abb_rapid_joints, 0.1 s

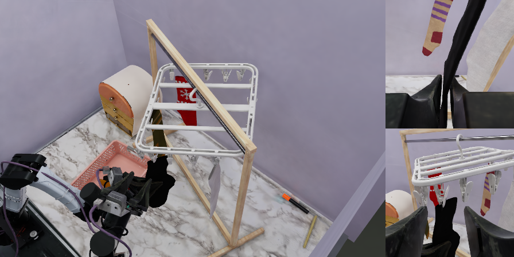R joints 50 46 50 26 28 -16, 252 -139 470, 86 29 43, 32 -95 0, 49. L joints -61 111 63 78 -39 1, 348 -96 303, 88 -28 39, -41 -86 30, 12. Camera -86 -638 1371, 48 43 -76, 67 -74 0
T_ROB_R: MoveAbsJ [49.8,46.2,49.7,26.3,28.5,-15.6], vmax, fine, tool0;
T_ROB_R: g_MoveTo 49.5;
T_ROB_L: MoveAbsJ [-61.1,110.6,62.8,77.9,-39.4,0.6], vmax, fine, tool0;
T_ROB_L: g_MoveTo 11.6;

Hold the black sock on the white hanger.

T_ROB_L: MoveAbsJ [-61.7,113.0,64.9,79.6,-40.2,-1.0], vmax, fine, tool0;
T_ROB_L: g_MoveTo 0.0;
